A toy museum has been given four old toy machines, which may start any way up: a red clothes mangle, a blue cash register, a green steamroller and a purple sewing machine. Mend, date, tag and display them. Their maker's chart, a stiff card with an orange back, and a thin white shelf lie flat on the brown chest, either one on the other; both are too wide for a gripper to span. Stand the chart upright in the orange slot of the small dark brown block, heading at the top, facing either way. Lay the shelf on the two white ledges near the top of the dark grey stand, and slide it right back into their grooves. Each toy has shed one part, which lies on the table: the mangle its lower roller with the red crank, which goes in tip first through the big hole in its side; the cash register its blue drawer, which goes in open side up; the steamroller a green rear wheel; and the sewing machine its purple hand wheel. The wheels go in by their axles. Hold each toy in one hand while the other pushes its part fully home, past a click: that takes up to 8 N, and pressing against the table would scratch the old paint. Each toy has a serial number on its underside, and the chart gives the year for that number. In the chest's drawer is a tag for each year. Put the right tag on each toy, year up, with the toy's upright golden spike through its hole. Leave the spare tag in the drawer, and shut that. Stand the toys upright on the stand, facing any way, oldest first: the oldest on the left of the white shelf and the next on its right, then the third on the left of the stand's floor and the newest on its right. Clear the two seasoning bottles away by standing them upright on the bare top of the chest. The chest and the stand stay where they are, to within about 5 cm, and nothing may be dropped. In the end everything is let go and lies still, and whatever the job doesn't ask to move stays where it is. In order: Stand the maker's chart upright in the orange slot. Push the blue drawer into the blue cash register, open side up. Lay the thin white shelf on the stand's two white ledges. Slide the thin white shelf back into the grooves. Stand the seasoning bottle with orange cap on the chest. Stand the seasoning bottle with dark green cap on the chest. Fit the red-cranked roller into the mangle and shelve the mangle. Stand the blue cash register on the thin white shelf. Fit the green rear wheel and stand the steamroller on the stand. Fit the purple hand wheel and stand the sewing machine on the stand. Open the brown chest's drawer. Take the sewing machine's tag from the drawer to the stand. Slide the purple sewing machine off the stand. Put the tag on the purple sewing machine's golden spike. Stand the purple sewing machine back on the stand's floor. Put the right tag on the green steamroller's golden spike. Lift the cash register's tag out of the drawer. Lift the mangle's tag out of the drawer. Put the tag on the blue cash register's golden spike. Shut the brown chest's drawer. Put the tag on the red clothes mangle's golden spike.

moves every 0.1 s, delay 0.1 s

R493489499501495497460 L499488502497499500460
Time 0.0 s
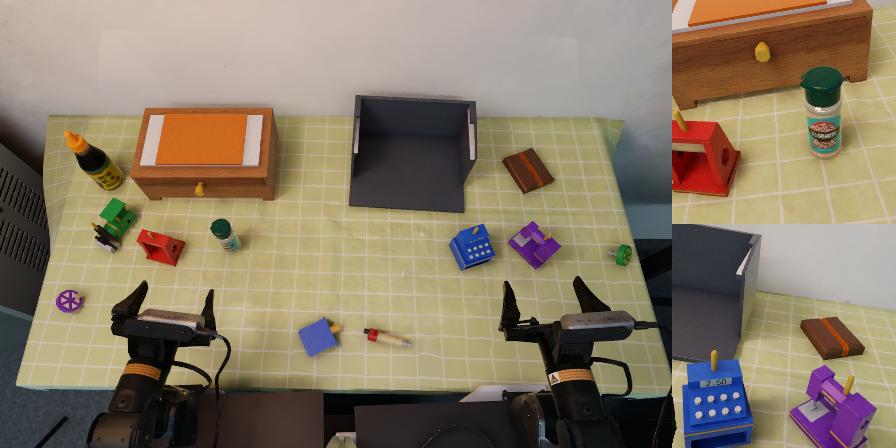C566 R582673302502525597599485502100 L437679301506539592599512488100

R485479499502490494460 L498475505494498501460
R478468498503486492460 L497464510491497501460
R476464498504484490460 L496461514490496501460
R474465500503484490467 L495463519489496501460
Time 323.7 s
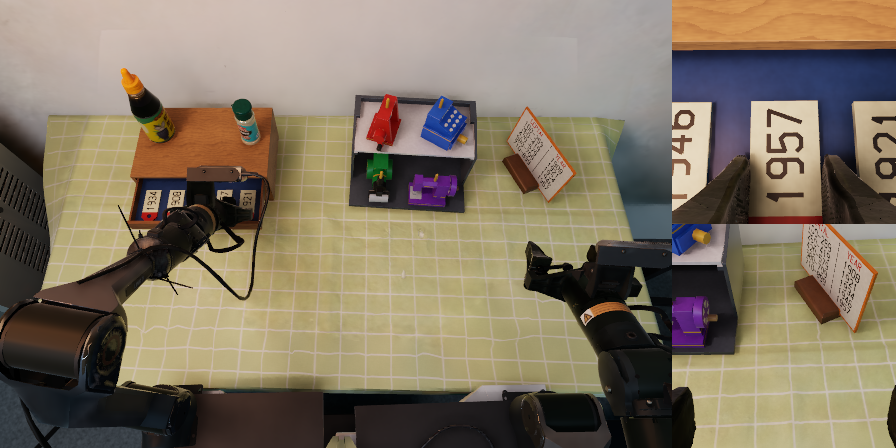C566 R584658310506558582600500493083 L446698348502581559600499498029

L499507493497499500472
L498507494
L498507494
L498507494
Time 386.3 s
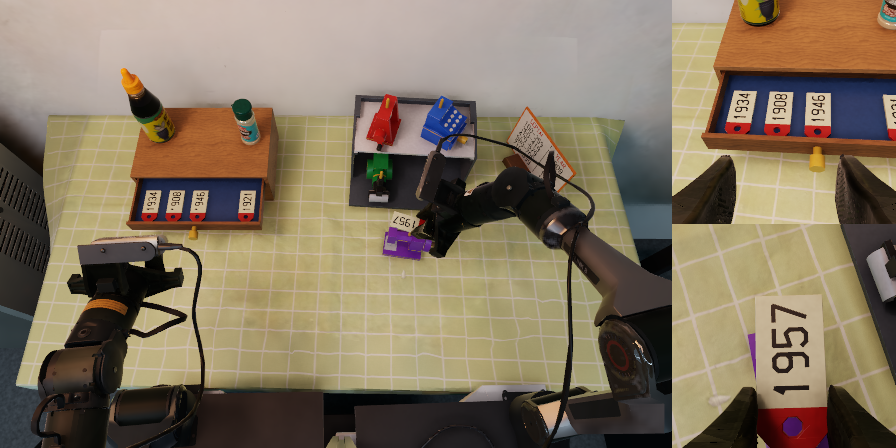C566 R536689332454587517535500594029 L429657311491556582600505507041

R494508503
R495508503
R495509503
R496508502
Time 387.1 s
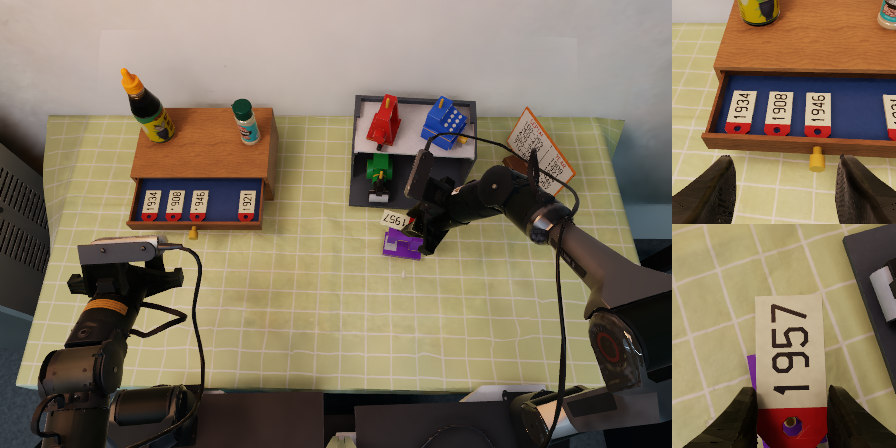C566 R533690334455587517535500594029 L429657311491556582600505507041

R502506500
R502506500
R501505500
R501503500
hold
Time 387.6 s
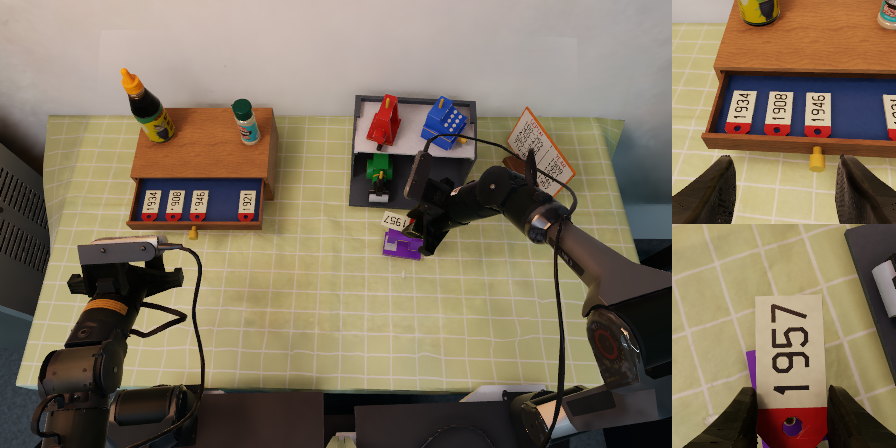C566 R533691334456588516535500594029 L429657311491556582600505507041

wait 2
R499502500
R498503500
R498504499
R499504499
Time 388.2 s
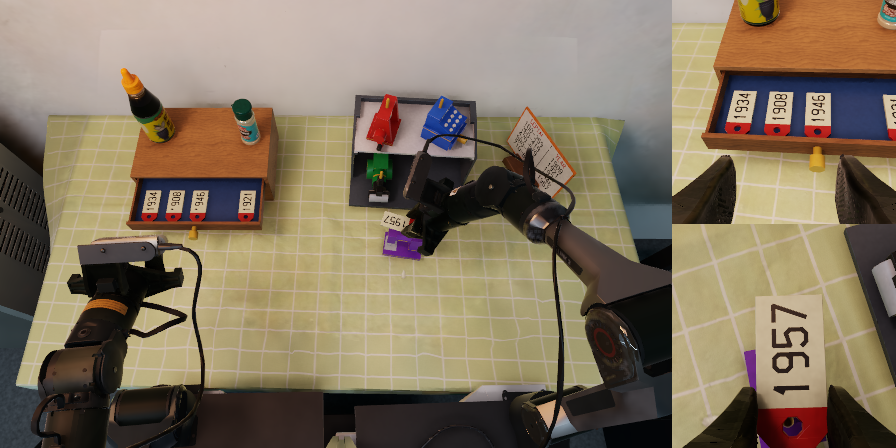C566 R533692334456588516535500594029 L429657311491556582600505507041

R500504499
R500505498
R500506497
R500506497
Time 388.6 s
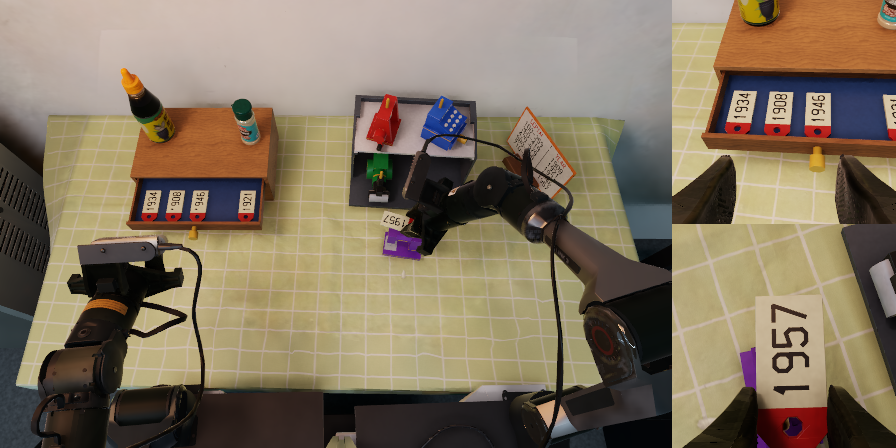C566 R533692334456588517535499594029 L429657311491556582600505507041

R499508497
R499509497
R499508497
R499509497
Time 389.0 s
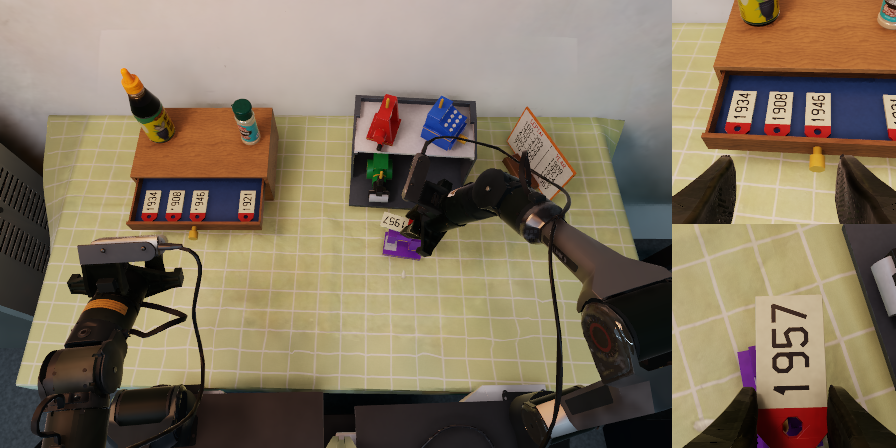C566 R533694335456588517535499594029 L429657311491556582600505507041

R500512496
R500512495
R500500500500500500490
R500500500
